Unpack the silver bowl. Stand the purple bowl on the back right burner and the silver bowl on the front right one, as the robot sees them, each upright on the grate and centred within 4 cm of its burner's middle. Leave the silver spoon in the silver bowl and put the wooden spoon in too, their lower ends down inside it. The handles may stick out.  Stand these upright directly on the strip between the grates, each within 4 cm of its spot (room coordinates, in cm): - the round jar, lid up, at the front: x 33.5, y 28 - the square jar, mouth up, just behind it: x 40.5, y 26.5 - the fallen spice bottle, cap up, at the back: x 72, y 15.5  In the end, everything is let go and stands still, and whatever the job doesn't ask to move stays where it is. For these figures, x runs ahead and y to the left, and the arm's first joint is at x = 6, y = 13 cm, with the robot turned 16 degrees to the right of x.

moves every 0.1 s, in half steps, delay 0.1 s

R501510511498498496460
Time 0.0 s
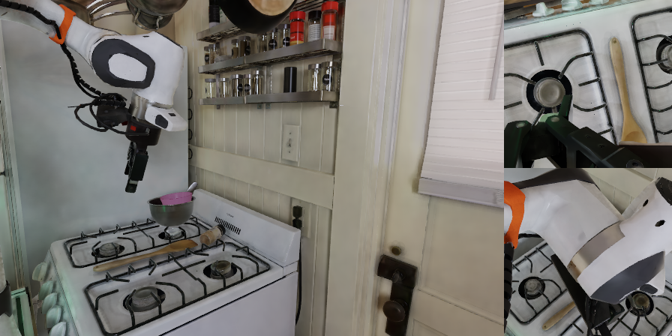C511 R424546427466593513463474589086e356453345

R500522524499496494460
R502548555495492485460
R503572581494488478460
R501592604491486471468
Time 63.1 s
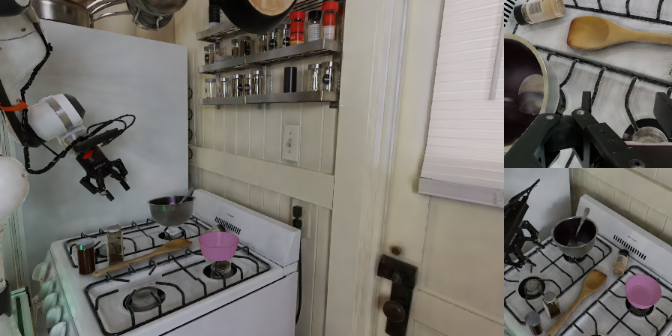C511 R398566485553585501446534423057e376449383

R550488591537518544500
R546492582532516538500
R534498561523510529500
R522504547515506522500
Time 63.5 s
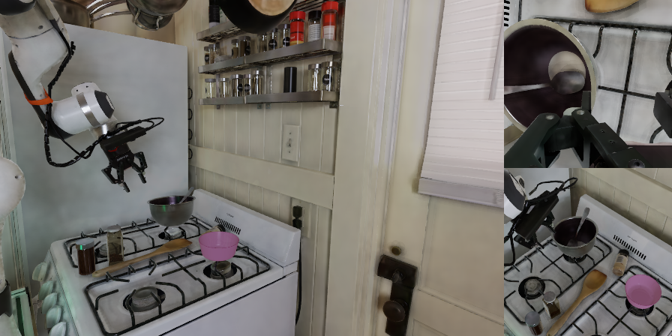C511 R405564498534593513431534436057e379449383

R514506529508502512500
R508506516503498505500
R505506506
R505506502
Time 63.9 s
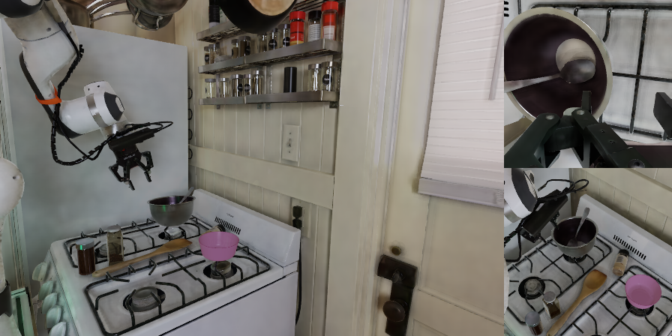C511 R406564502530594516428533439057e381450385

R507504501
R507504501
R507504501
R504504500
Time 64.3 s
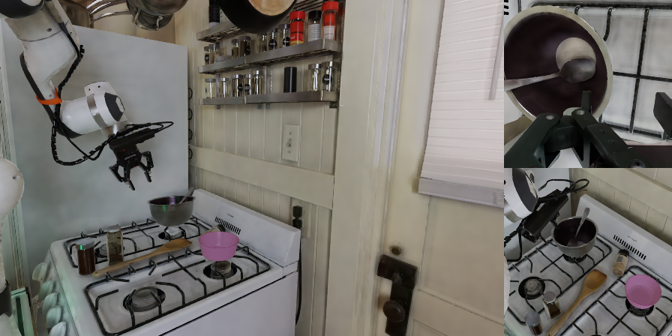C511 R406564502529594516429533438057e381450385

hold
hold
hold
hold
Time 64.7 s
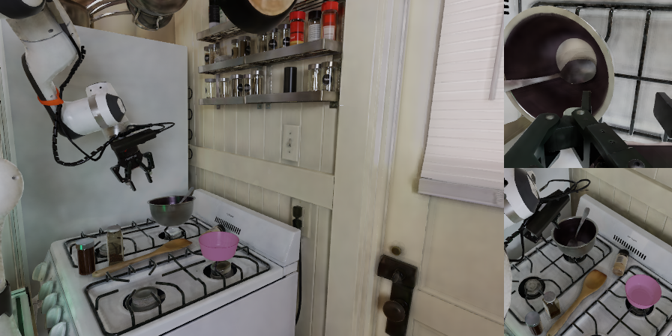C511 R407565502529594516429532437057e381450386

hold
R502514504500502500479
R504528509499502498479
R513560518497502499482
R522586527496502497492
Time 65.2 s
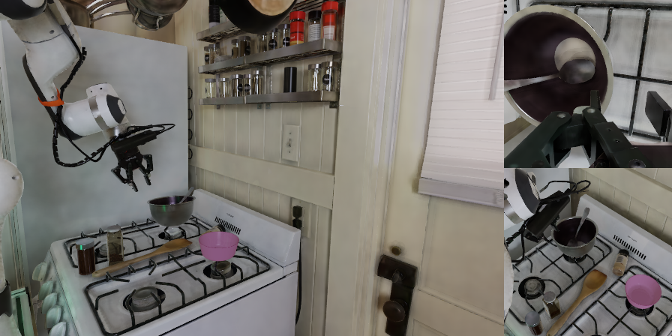C511 R407567502529595515429531437036e382451388

R527592529
R527590529
R525572524
R522554518
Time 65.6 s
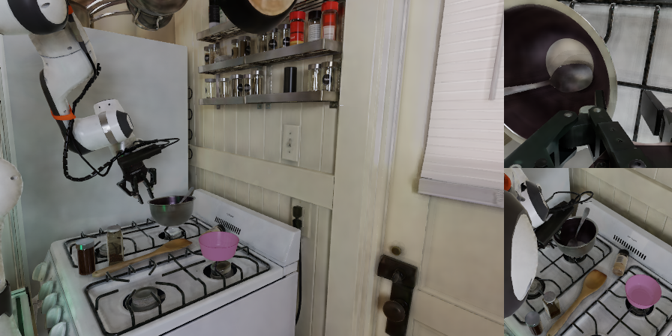C511 R409581505528595513430530435036e386454397

R519536516501506497500
R515526513503506496500
R513518509503504496500
R512514507503504496500
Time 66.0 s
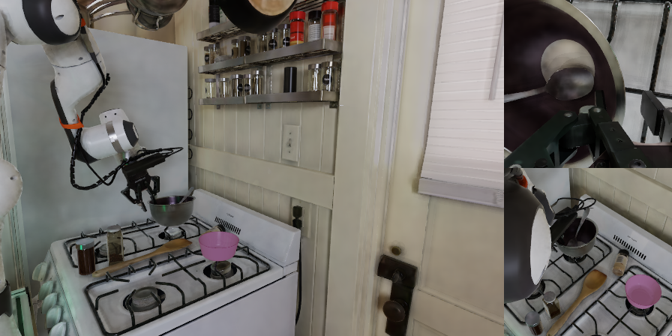C511 R411586506528595513429529435036e388457401

R511508504502504495500
R509504505502504495500
R508502503502504495500
R506500504503504496500
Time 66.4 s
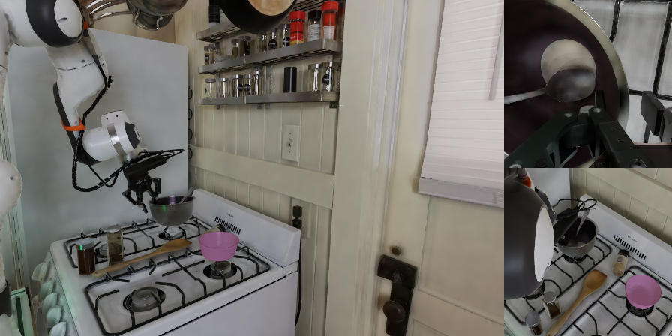C511 R411587507528595513430529435036e388457402

R507500501503504496500
R507500501503504496500
R505500502503504496500
hold
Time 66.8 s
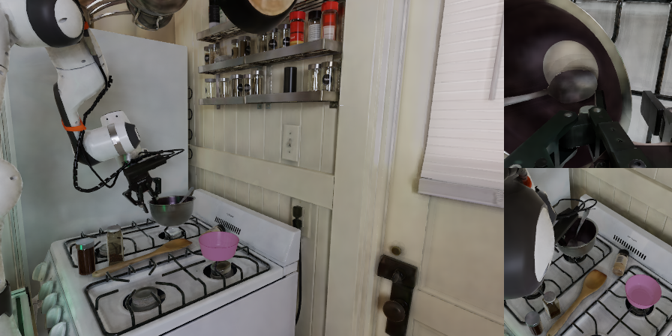C511 R412587507529595513429530436036e388457402

hold
hold
hold
hold
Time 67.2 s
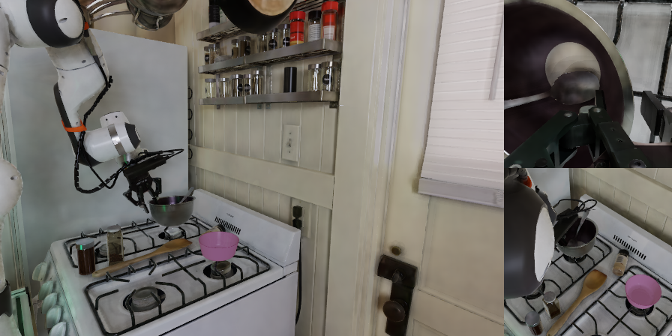C511 R412587507530595513429531437036e388457403

hold
hold
hold
R500500500500500500464
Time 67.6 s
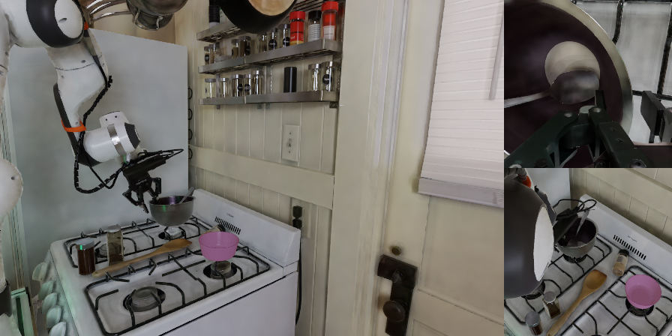C511 R412587507530595513429531437036e388457403

R500500500500500500464
R500500500500500500467
R500500500500500500477
R500498500500500500487
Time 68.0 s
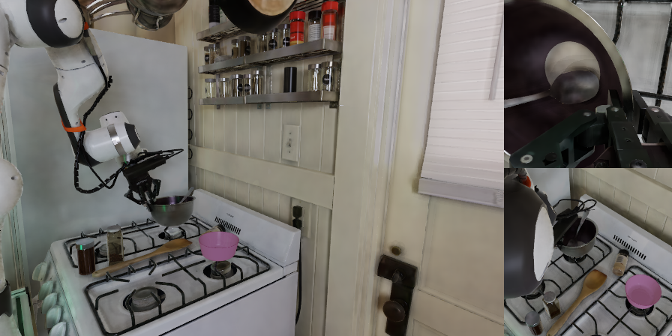C511 R412587507530595513429531437010e388457403

R500498500500500500490
R500498500500500500490
R500498500500500500490
R499490498
R499484498
R498464496
R499444494
R496418482
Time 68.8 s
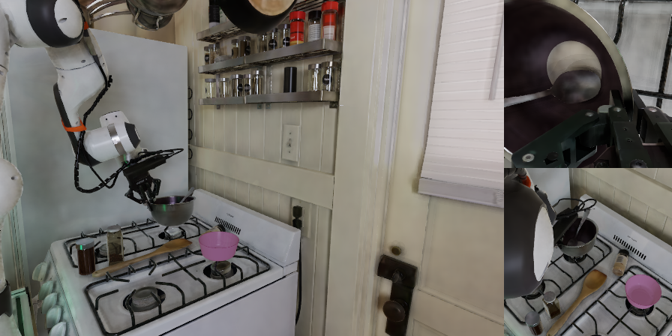C511 R412585508530594514428532438010e388457401

R492394469
R490398460
R487412455495496498490
R490444456493496499490
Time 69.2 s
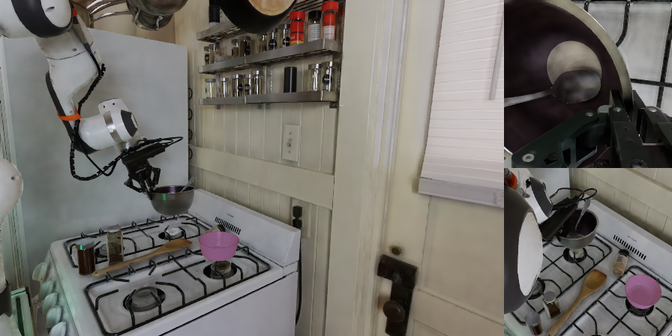C511 R412575508530594515428533439010e386454396

R493470461494496501490
R493486468494496501490
R495490471494498501490
R495490476494498501490
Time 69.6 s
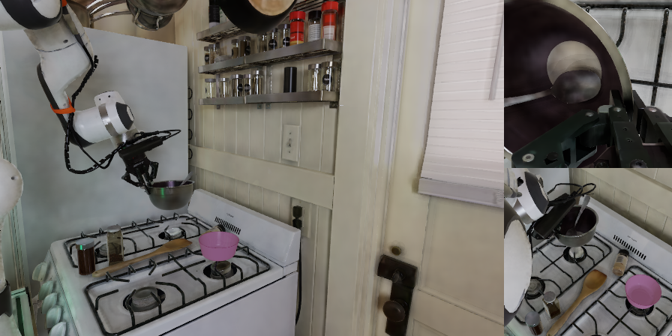C511 R411571505531594515428533439010e384452392

R496488478494498501490
R496486482
R498488487
R500492491
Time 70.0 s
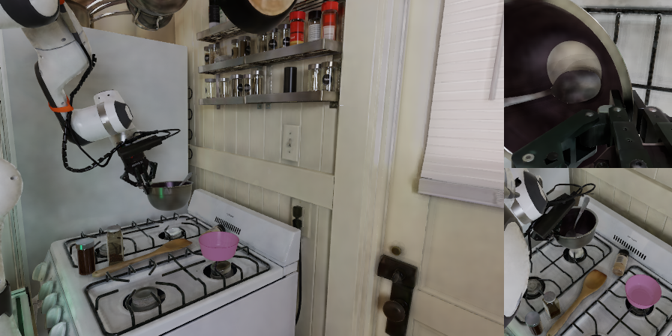C511 R411570503530594513429531437010e383452391

R502498495
hold
R501504502
R500502504
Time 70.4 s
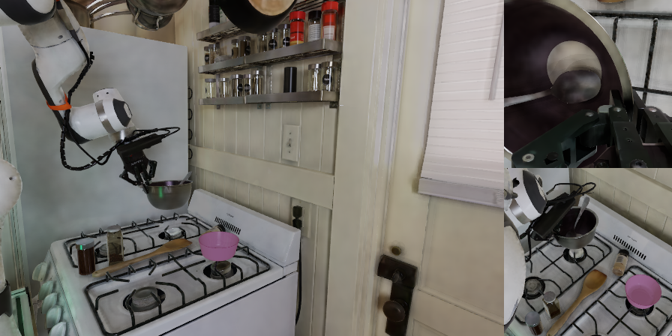C511 R411569502530594512429531437010e383451389

R498502505
R498502505
R500502504
R500502504
R500502504
R500502504
R500500496503506501490
R500500487503514501490
R501496464504530500490
R502492444504546498490
R501486420505560497490
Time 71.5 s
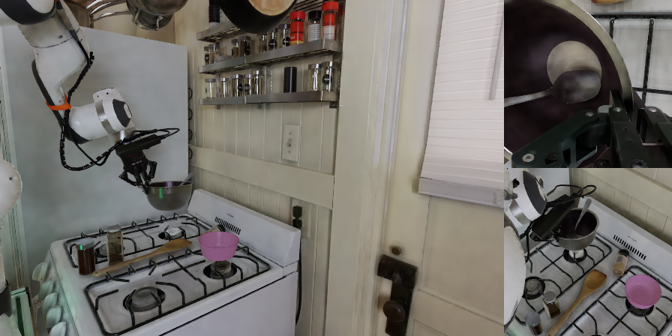C511 R411570500530595510423531445010e383451388

R502480406507568497490
R499478396509572496490
R499478392508572494490
R501480386508572494490
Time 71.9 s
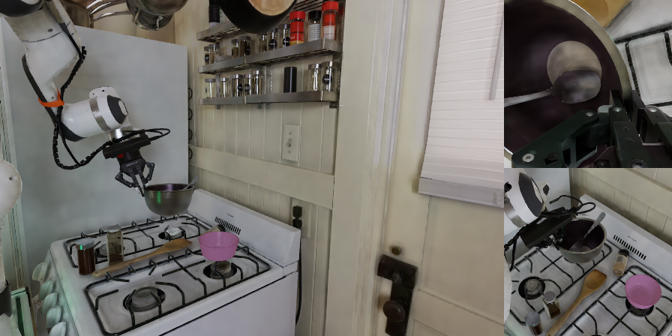C511 R412568488533594501409532473010e380449382

R504482383508570494490
R506486379508568494490
R512488377508568494490
R515490373508566494490
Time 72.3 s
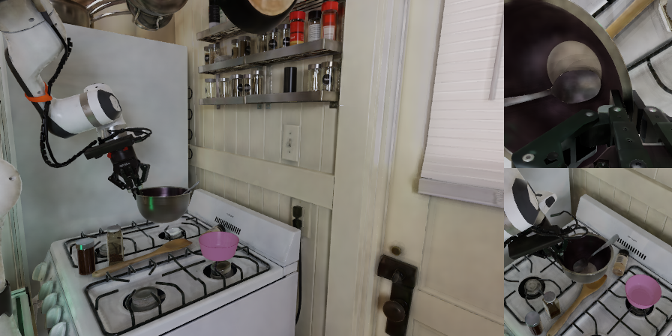C511 R413567473533594492406534505010e377448373

R517492370508564494490
R520494366508562494490
R521496363508562494490
R522504365508558494490
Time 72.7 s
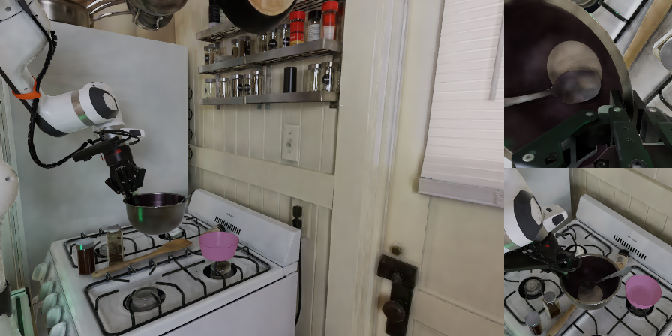C511 R415567455531594484412534534010e373448363

R523512367508556494490
R515536384506546495490
R509558403506540495490
R501570433506528495490
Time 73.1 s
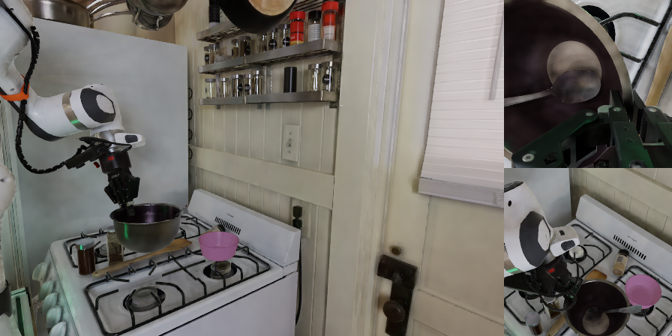C511 R418571438528594478423535553010e369448356

R496574460507518497490
R497564479507510497490
R499554494505506496490
R503544501504504494490
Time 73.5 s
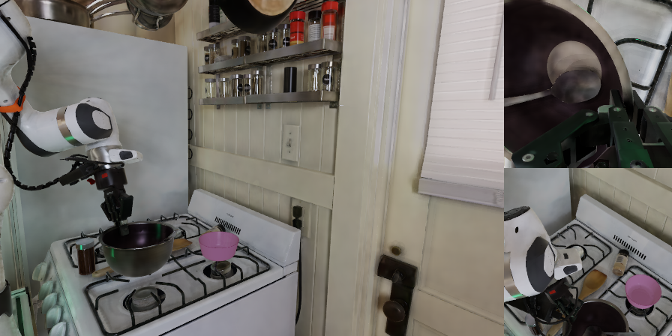C511 R416581433525594478427534559010e369448356

R504536503502502495490
R504528505502502495490
R505522502502502495490
R506516504502502495490
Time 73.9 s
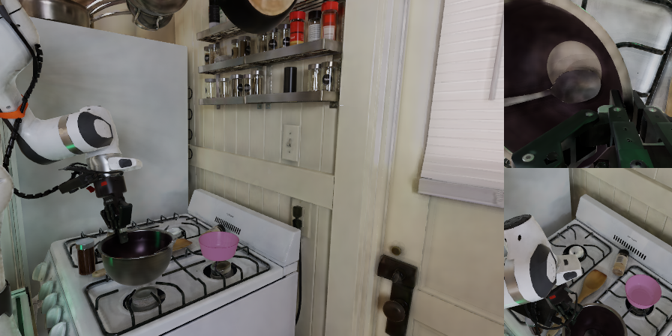C511 R416585433525594478427534560010e370448359

R506510504504502494490
R506508504504502494490
R506506504504502494490
R505506502502500495490
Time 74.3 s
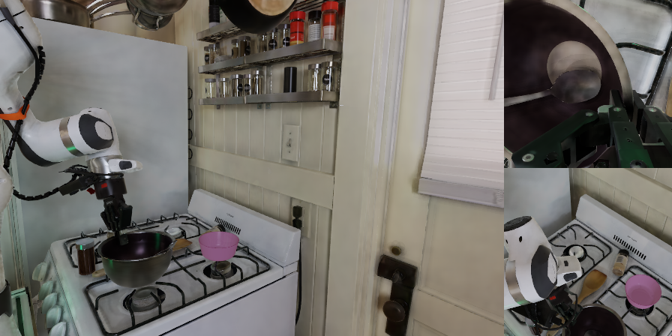C511 R416586433526594478428534560010e371448361

R504506500
R503504501
hold
hold
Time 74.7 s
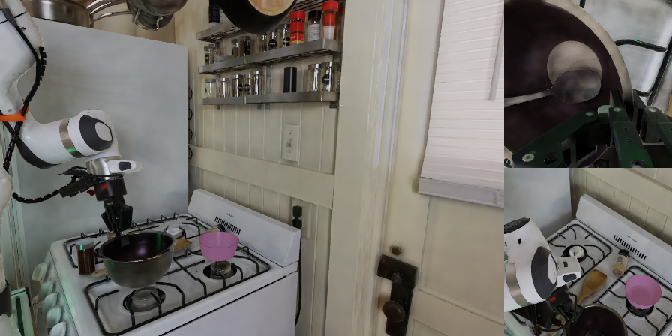C511 R417586433527594478428535560010e371448361

hold
hold
R500498500500500500521
R500498500500500500521
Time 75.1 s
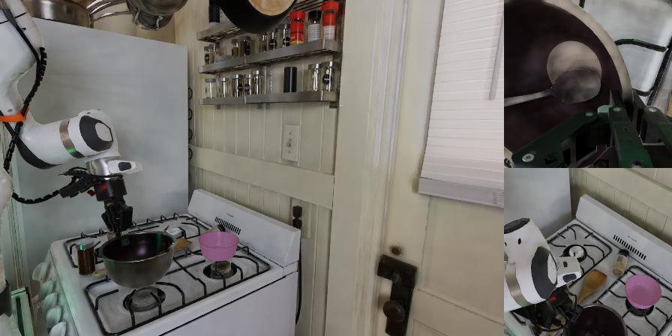C511 R417586433527594478428535560010e371448361

R500498500500500500521
R500498500500500500512
R496488502
R495480503
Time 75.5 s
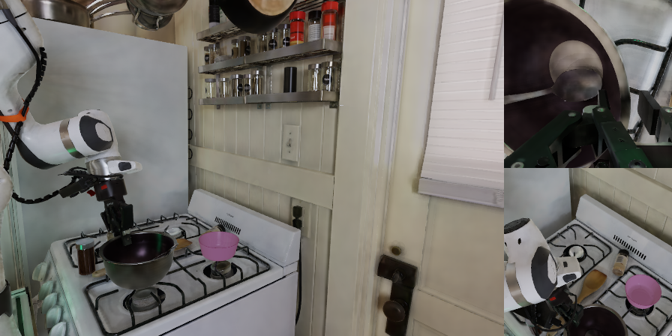C511 R417586433527594478428535560031e371448361

R486452509
R479428512
R475412512
R475408512500500504500
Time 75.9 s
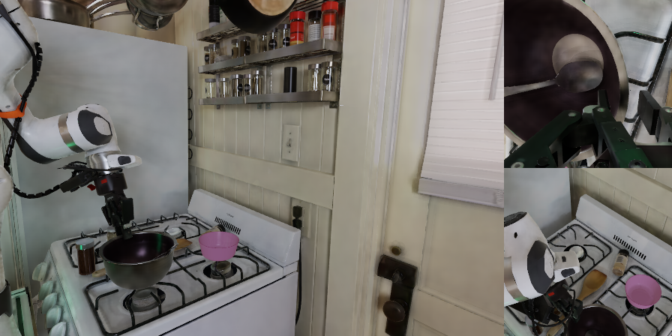C511 R416579436529593479430536562031e369448357

R488432530506500513500
R500458547510502522500
R516496575516502534500
R531524598523504542500
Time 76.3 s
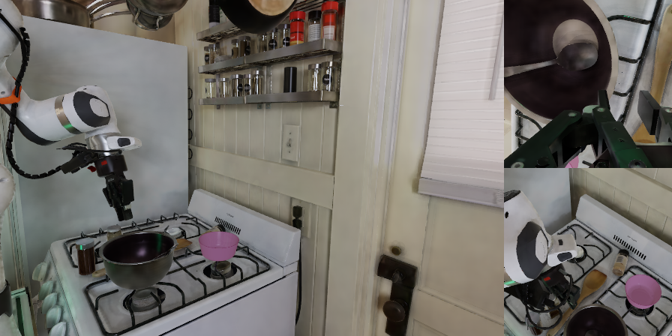C511 R416570442525596485430528565031e369449355

R537542609523504542500
R539550605522506541500
R532546585516504532500
R523538567512502525500
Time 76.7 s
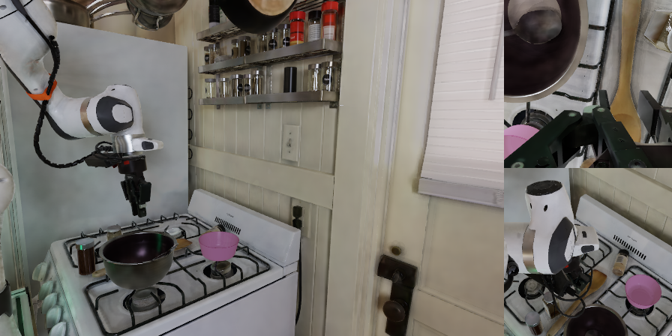C511 R422575456507600497429507570031e376447363

R512526543505498515500
R504514527503496510500
R501508515502496508500
R498504510503496507500
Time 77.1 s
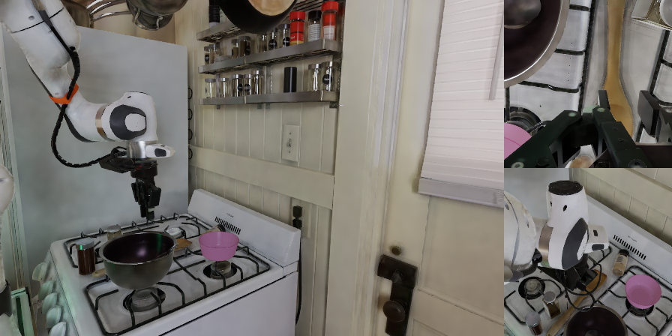C511 R424577461503600499429503571031e380447370

R497504508503496507500
R498504505501498506500
R498506505
R498504505
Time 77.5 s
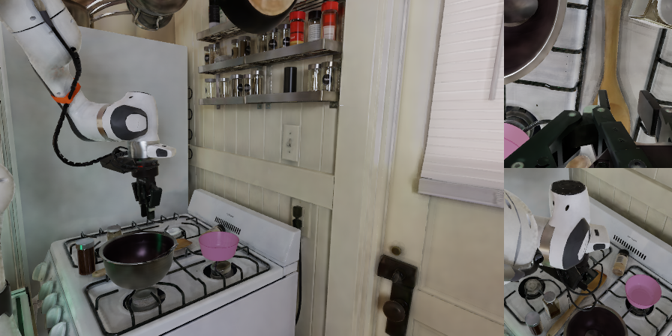C511 R424577461501600500429501570031e380447371

R497504504
hold
hold
hold
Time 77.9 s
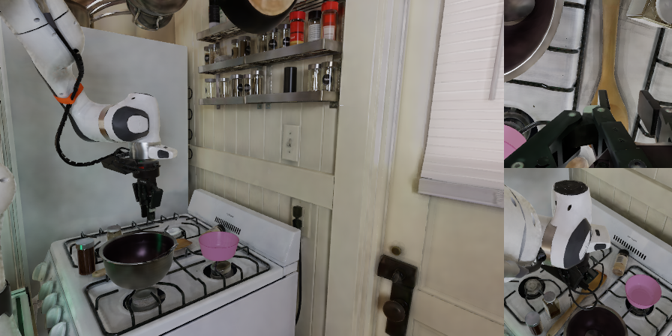C511 R423578462500600500428500570031e381448372

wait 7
R499514498
R499528498
R499564498
R498598501
R499622503
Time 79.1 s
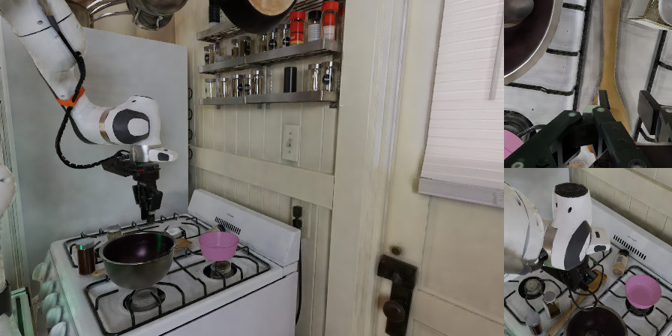C511 R423583462500600499428500570031e383448376

R501632502
R502616504
R502598504
R504574505
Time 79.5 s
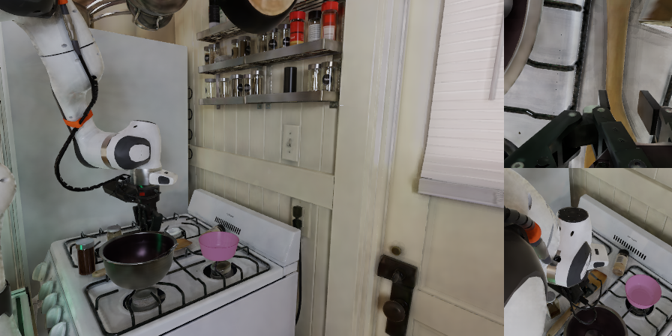C511 R422600461499600499428500570031e389451387

R504556505
R505540506
R508530507
R508524507
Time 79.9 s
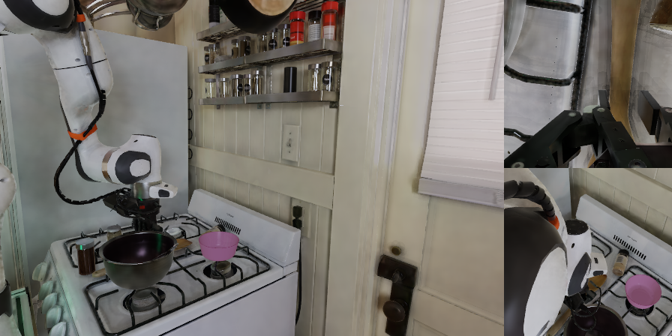C511 R422607461499600499428500570031e392454393

R508520507
R505514506
R505510506
R505506506
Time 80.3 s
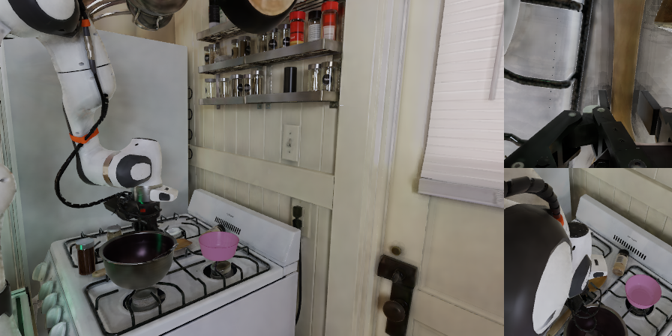C511 R422609461499600498428500569031e393454395

R505506506
R504506505
R504506503
R503504501
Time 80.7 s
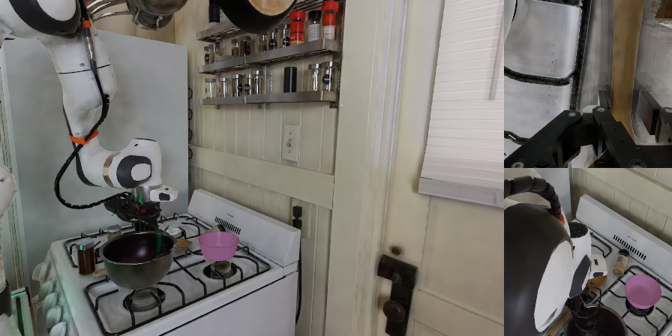C511 R423609462500600499428500570031e393455395

hold
hold
hold
hold
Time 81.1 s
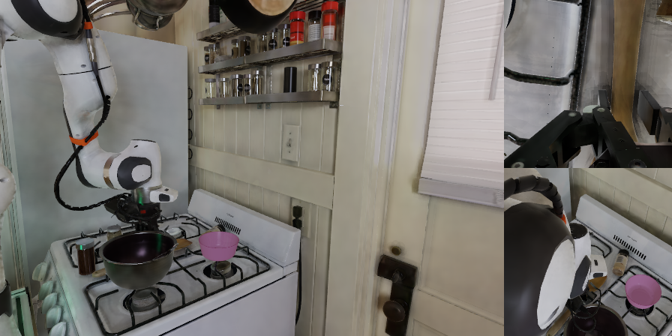C511 R423609462500600500429501570031e393455396

hold
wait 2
R497498499501498502469
R497498499501498502469
R497498499501498502472
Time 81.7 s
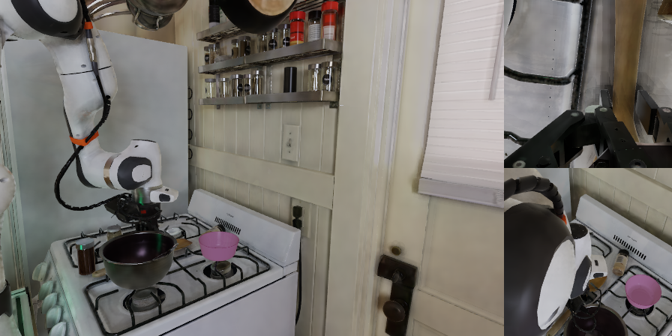C511 R424609462500600500429501570021e393455396

R497498499501498502479
R497498499501498502479
R497498499501498502479
R497490499
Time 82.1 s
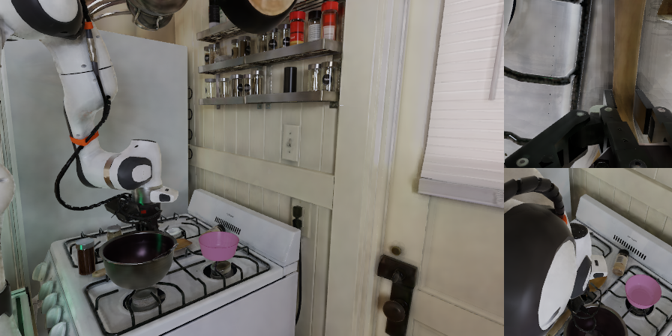C511 R423609462500600500429500570021e394455395

R497484499
R497468499
R498452496
R498420492
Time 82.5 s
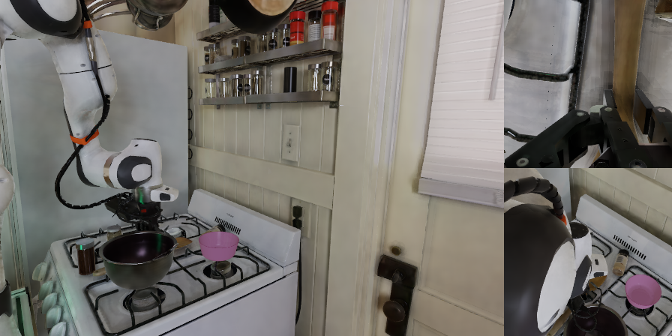C511 R424607463500600501428499570021e392454393

R498392487
R500360482
R501340479
R501344479
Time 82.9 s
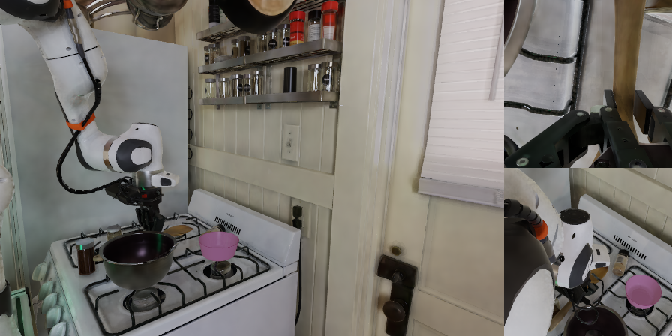C511 R425592462500600501428500570021e387450383

R499356480
R497392484
R496424487
R497456488
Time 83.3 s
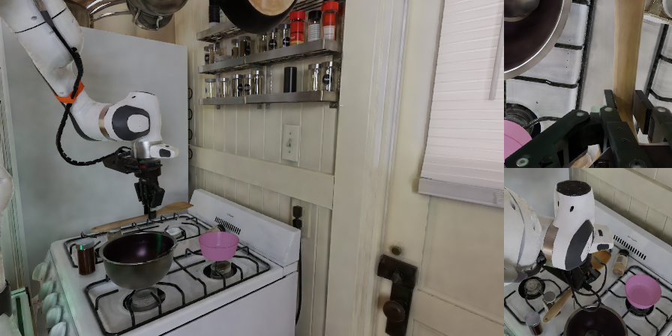C511 R425574461501600502428500570021e380447370

R497478493
R497488495
R498492496
R498492496
